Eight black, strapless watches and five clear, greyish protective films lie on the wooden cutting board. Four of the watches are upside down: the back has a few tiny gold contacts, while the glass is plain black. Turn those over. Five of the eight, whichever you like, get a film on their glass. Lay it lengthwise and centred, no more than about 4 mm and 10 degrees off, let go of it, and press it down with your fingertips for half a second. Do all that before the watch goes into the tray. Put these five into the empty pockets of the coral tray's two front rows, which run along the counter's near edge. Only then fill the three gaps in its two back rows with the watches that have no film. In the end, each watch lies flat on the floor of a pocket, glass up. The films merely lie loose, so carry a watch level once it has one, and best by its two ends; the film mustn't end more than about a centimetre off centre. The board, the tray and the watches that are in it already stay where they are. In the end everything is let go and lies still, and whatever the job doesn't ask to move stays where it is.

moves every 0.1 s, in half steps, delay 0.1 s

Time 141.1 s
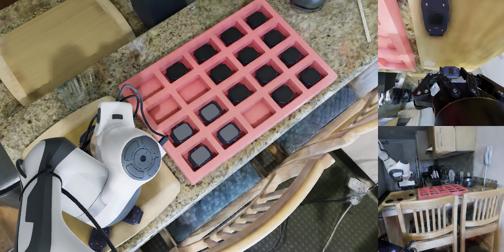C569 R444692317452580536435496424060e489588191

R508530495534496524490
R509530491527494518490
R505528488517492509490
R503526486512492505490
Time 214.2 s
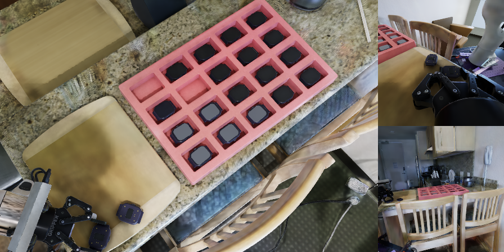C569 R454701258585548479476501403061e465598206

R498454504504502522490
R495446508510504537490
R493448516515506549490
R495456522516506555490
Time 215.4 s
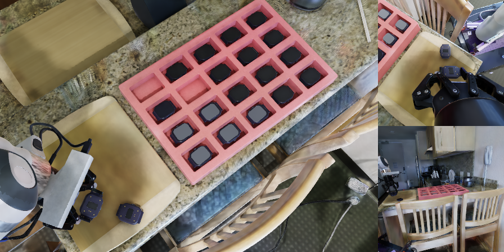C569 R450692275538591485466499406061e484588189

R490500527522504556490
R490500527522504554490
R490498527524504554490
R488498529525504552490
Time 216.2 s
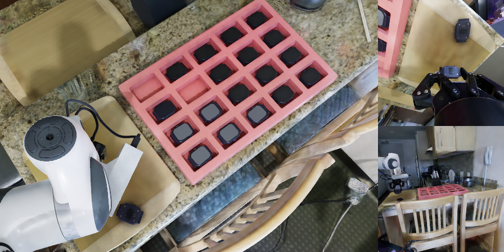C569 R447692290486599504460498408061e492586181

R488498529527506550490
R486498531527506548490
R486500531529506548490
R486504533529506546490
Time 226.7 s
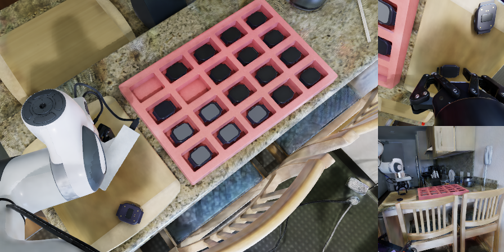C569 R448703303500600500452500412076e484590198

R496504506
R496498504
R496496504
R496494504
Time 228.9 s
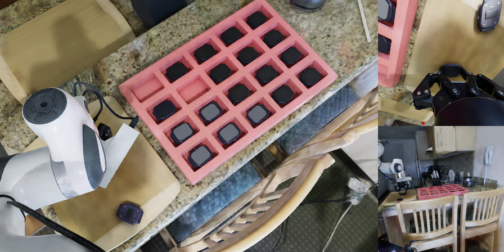C569 R447703304500600500452500412061e483591199

R513442519500506500490
R524424536502514500490
R538432559502520500490
R549448573502522500490
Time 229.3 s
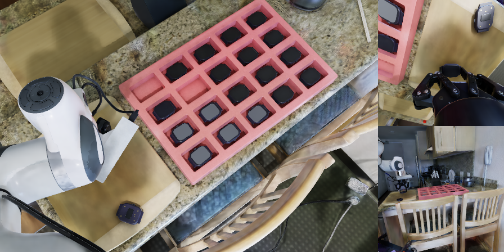C569 R448699306500600499451499413061e483590199

R551468580502522498490
R550488588500524498490
R546500593500524500490
R542504593500524500490
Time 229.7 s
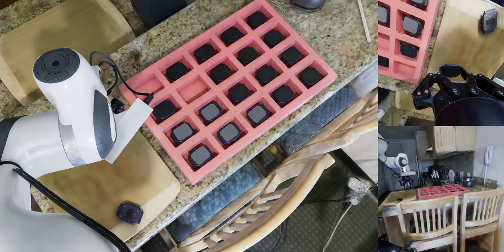C569 R456691316500600500442500418061e483592204

R544504597500524500490
R544500597500524500490
R542498597500524500490
R544496597502524502490
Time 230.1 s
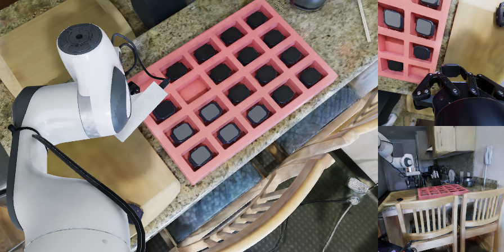C569 R464692329501600499434500424061e482597213

R543496599502524500490
R544496597502524500490
R542498595502522500490
R538502589502522500490
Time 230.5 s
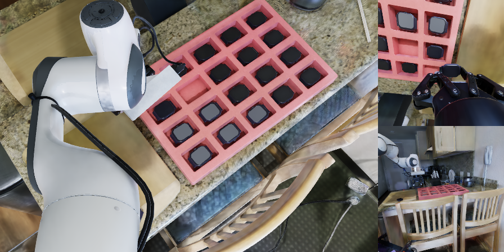C569 R471693340500600499427500432061e481604223

R533502580502520500490
R524500566502516500490
R515508551502512500490
R507512539502510500490
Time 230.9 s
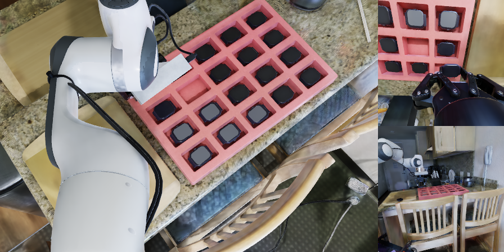C569 R476694350500600499422499437061e482610231

R504514530502508500490
R504514524502508498490
R503506518502506500490
R503504516504506500490
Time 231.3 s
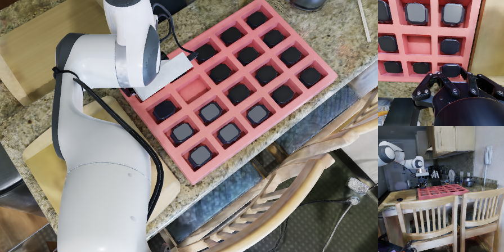C569 R477698353500600498421499439061e482614234

R503504514504506500490
R503506512504506500490
R501508514504506500490
R501506514504504500490
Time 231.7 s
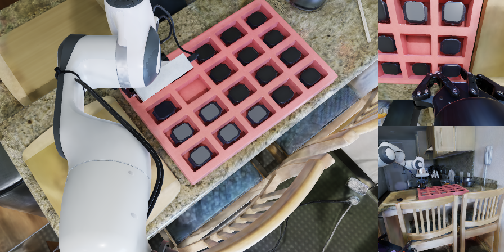C569 R477699353500600498421499439061e482615235

R501504514506504500490
R501504514506504500490
R501504514506504500490
R501504514506504500490
R501504514506504500490
R503502512504504500490
R504498506
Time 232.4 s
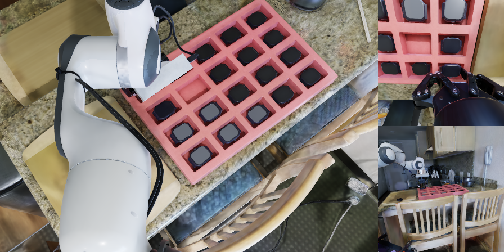C569 R477700354500600499420499440061e482615235

R502494504
R500492502
R500494502
R500494500
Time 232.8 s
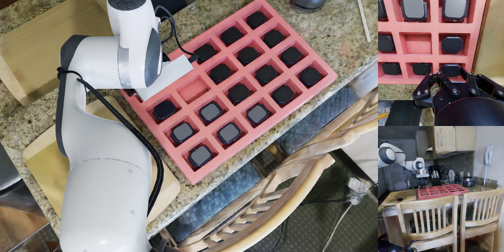C569 R477701354500600499420499441061e481616235

R500494500
R500496498
hold
R498498496
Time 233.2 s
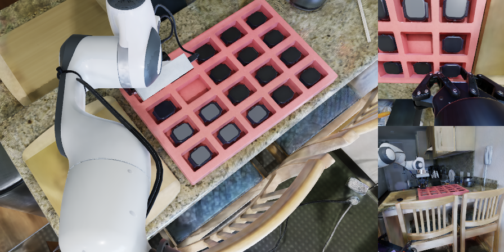C569 R477700355500600500420500441061e481616235

R498500496
R498500496
R498500496
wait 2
R500500496
hold
R500500496
R500500496
R500498496500500500514
R500498496500500500505
R501480492496504498505
R501466488494506496500
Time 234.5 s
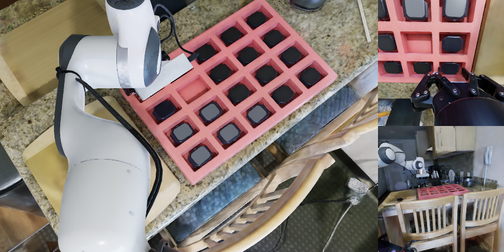C569 R477700355500600500420500441067e481616235

R500458464485516489500
R500456444477524482500
R501468426471530478500
R502480418470532476500
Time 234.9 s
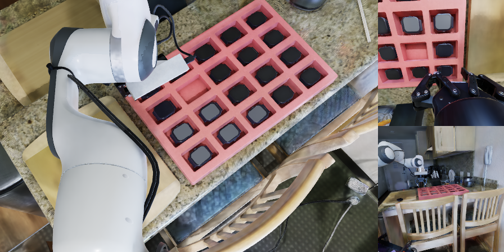C569 R476694347502600491415497448066e481614234

R506492444479522481500
R508498442477524482500
R509498432475526482500
R511498451481520485500
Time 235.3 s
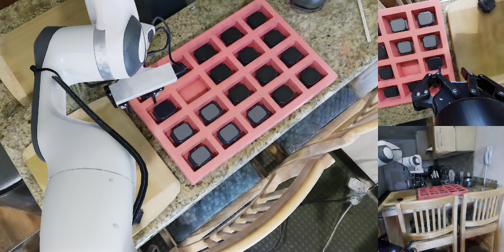C569 R474693336507597476408497461066e479614233

R508498444479522485500
R507498432473526484500
R508498448479520487500
R506498444477522486500
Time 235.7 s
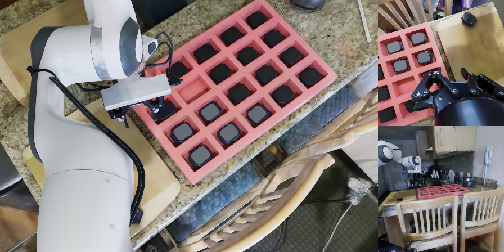C569 R474692326508593464404497471066e478614233

R502500436473526488500
R501502452479520491500
R498506446476524492500
R494508435472528494500
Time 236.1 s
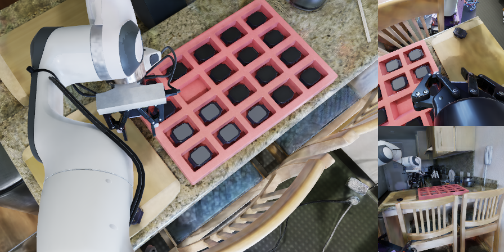C569 R474691315508586450401500483066e478614233

R495510450478522497500
R494512441474526498500
R493512429470530500500
R496510446476524500500
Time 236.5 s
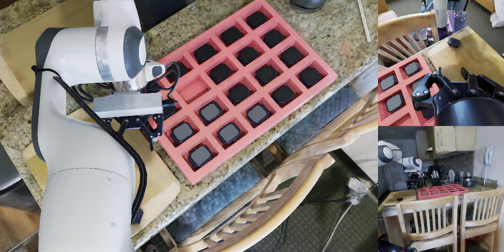C569 R473690305504579438400501495066e479614233

R496510440474528502500
R493508427472532504500
R494506441478526503500
R494504437478526504500
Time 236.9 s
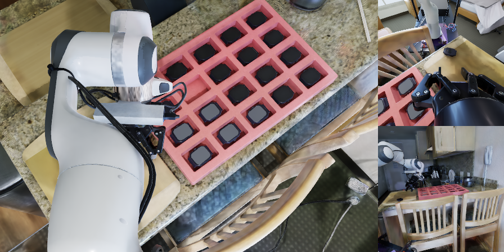C569 R473691296495569428400501507066e480614233

R492500435478526504500
R490498435478526504500
R492502441480524507500
R493504449482522505500
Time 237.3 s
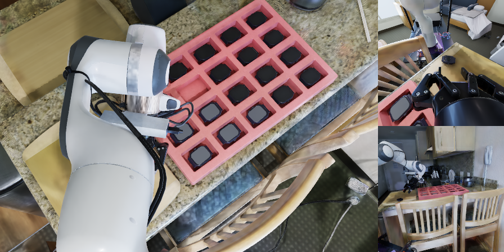C569 R472692287486560422402501518066e482612232

R495504456484520505500
R494504464488516503500
R494502472490514503500
R494502478492514503500
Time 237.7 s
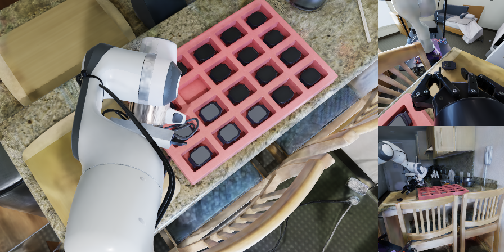C569 R472693281479554418403501525066e483611232

R493504480492514503500
R495508482492514503500
R497510482492514503500
R497508488494510502500
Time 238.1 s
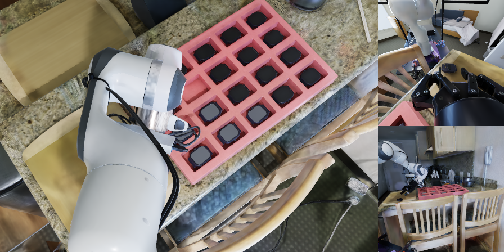C569 R471694278475550417404500529066e483610231

R498504494496508502500
R496502498498506502500
R496500502500506502500
R496500502500506500500
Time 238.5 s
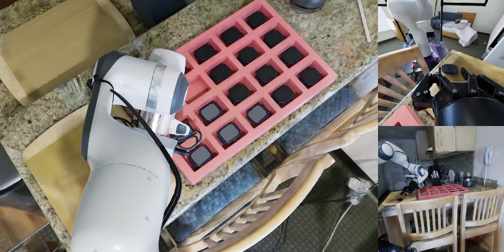C569 R471694277474548416405500530066e484610231

R498500502500506500500
hold
hold
hold
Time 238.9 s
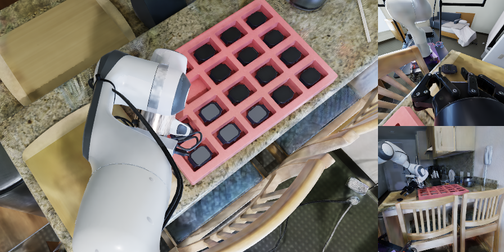C569 R471694277472548417405500532066e484610231

hold
hold
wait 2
R493510483500500500512
R490514471500500500512
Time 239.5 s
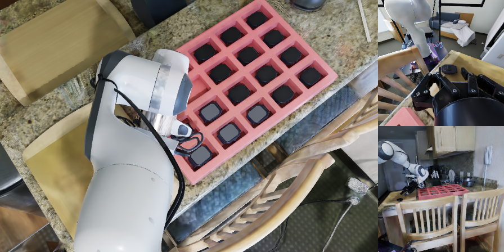C569 R471694277471548417406500533067e484610231

R488516467502500500510
R488518467
R488516471
R490516475
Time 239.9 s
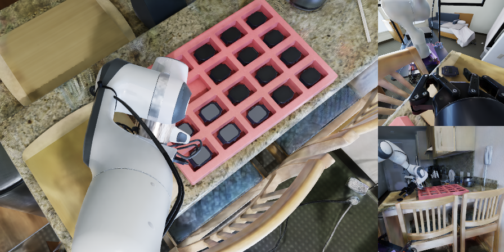C569 R470696273471548417406500533078e484608229

R492516477
R495512486
R497514490
R498516496
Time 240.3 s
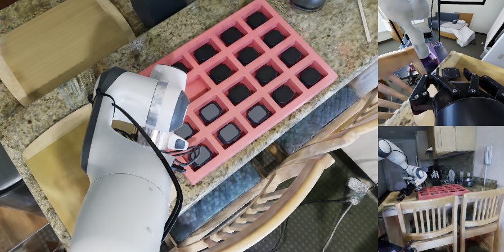C569 R469698270470548417406500534078e484606227

R498520498
R498518500
R498514500
R498510502
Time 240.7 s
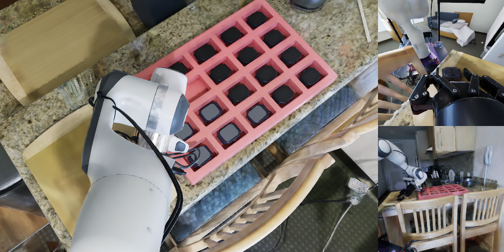C569 R469700269470548417406501534078e484606227

R498508502
R498508504
R498508504
R498506502
R500504502
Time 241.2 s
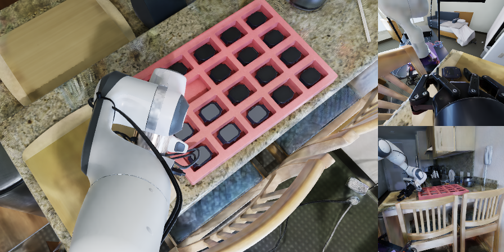C569 R468700269470548418406500534078e484606227

R502504502
R504504500
R504502500
R504502500
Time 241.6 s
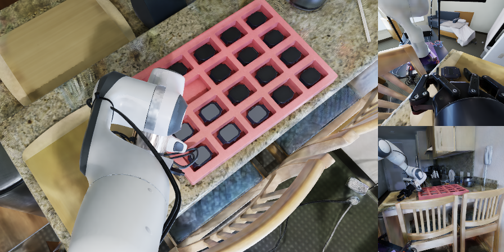C569 R468701269471549418406500533078e484606227

R504502500
R504502500
R504502500
R504502500
R504500502
R504500502
R504498502
R504498502
R504498502
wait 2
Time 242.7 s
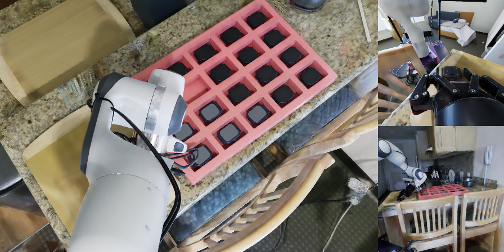C569 R468701269471549417406500533078e484607227

hold
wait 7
R498500498498500500477
R498500498498500500477
R498500498498500500479
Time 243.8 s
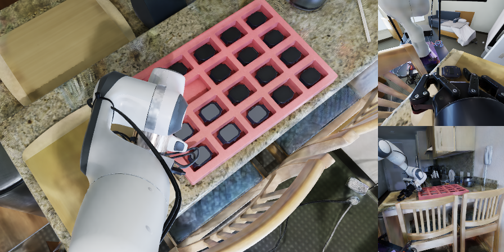C569 R469701269471549418406500533076e484607227

R498500500498500500490
R498500498498500500494
R498500498498500500494
R498500498498500500494
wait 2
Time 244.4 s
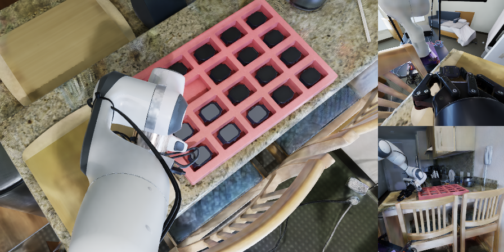C569 R469701269471549417406500533061e484607227

hold
hold
R498484500504500498490
R498470500506500498490
R500466502522502494490
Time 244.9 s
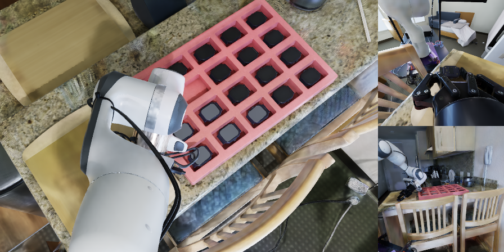C569 R469701269471548417405500533061e484607227

R500464502537504486490
R498466500549508481490
R497468492554510480490
R497472484555510480490
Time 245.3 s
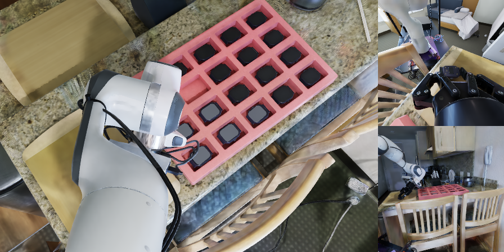C569 R469698273474561425406501533061e485601220

R499476480555510480490
R501482480555510482490
R501484482555512482490
R501488486555512482490
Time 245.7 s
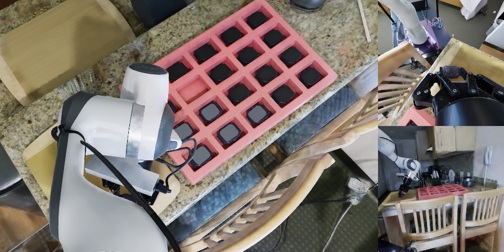C569 R469694274480581444407502536061e488592203

R499488488555510482490
R497490492555510482490
R494492494555508480490
R496494496555508480490
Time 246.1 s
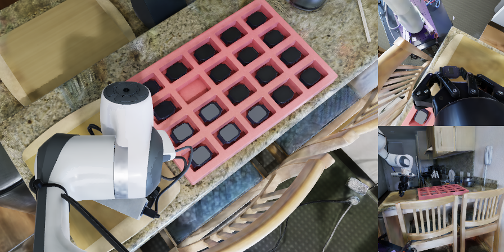C569 R469692276488594467409503541061e494587187

R496496498555508480490
R496498500555508482490
R496500500555508482490
R498502502555508482490
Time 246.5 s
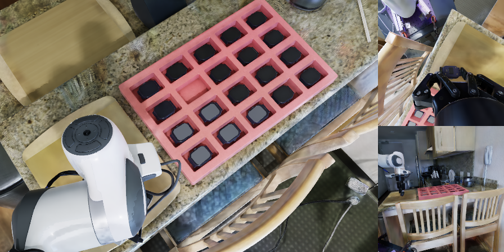C569 R469692278500600492410504544061e498586174

R502504502554508480490
R504504502554508480490
R504506502554508480490
R504508502554506480490
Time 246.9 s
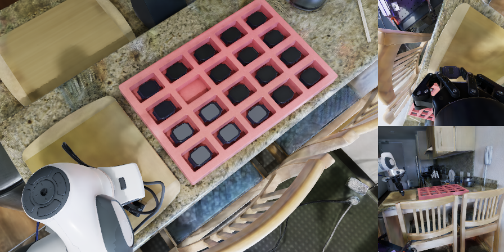C569 R469692281514598517412504548061e498586165

R504510500552506479490
R502512498552506479490
R502512496552506479490
R502512496550504477490
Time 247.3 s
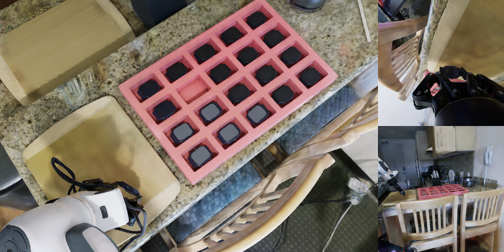C569 R469694283526589537414504551061e495587160

R502512494550504477490
R502512494548504477490
R503514492548504477490
R503516492533502484490
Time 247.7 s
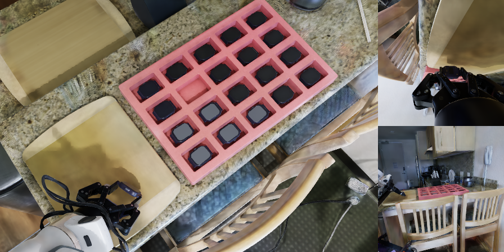C569 R469695284541570559417502555061e486588157

R505520490521502491490
R507520492510502497490
R508520495506502498490
R506518494
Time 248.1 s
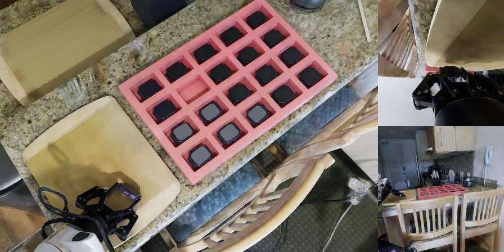C569 R469697284545560566417500556061e482588157

R504516494
R504512494
R502508494
R502506494
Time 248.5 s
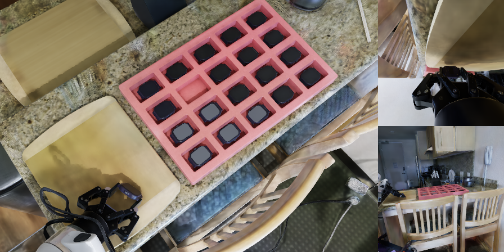C569 R469698284546559566418500557061e482588158

R502506494
R502506494
R504506494
R504506494
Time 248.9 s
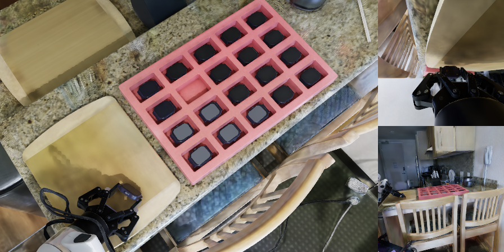C569 R469699284546559567417500556061e481588158

R502502496
hold
hold
hold
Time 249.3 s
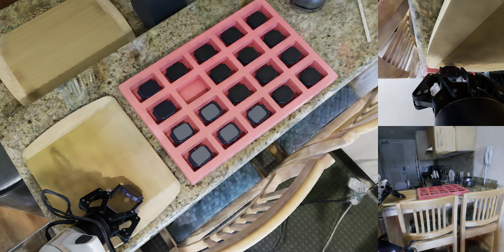C569 R470699283546559566418500557061e481588158

R498498500500498500515
R498496500500498500515
R498482500500498500515
R498466500500498502506
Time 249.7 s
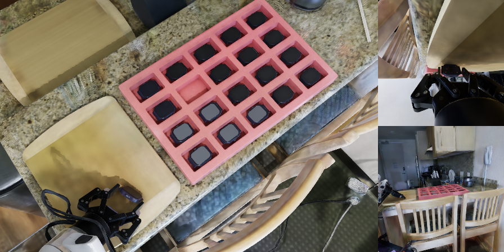C569 R470699283546559566418500557069e481588158

R498464498485498511500
R496468496471500520500
R496472494462498526500
R492476493458498529500
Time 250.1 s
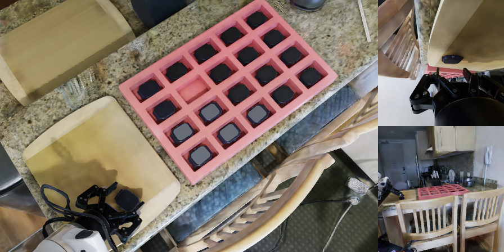C569 R470695283544565562418500557076e484588154

R486482493456496531500
R483486491456496531500
R481496489454496531500
R481504485452496529500
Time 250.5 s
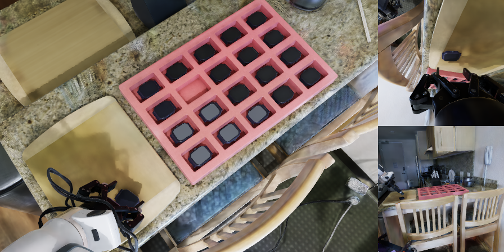C569 R470692282532582548418499557076e491588153

R481514487450496531500
R481522491450496531500
R482528495450496531500
R482530497448496531500
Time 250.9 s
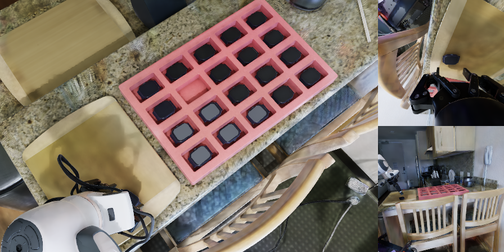C569 R469692280521592532418498557076e496587156

R482530499448498531500
R480528501448498531500
R480520505462496524500
R482514507475496516500
